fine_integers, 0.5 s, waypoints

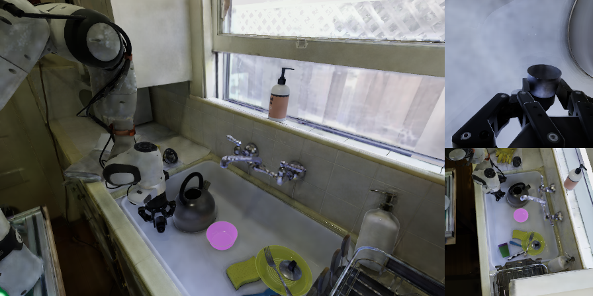R 397 86 -104, 2 2 -100, 91 -41 1, 39. Camera 173 -534 559, 58 67 -47, 76 -65 1
39708,8565,-10381,-26380,-17017,-429,3883

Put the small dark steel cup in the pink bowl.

39276,8454,-9681,-26323,-16986,-279,33
